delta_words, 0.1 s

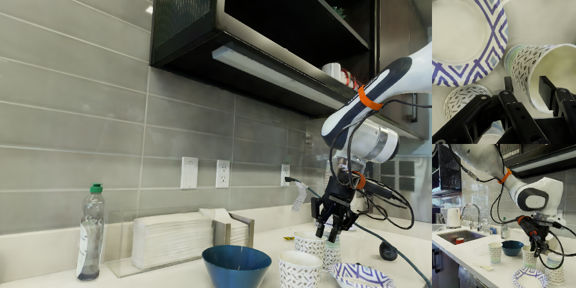R 319 178 720, -30 95 -6, -95 -31 -10, 31. Camera 294, -1 -8 100, 100 -6 0

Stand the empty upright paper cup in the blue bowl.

R left 2 down 4 near 1 tipaway 1 ccw 1 close 1
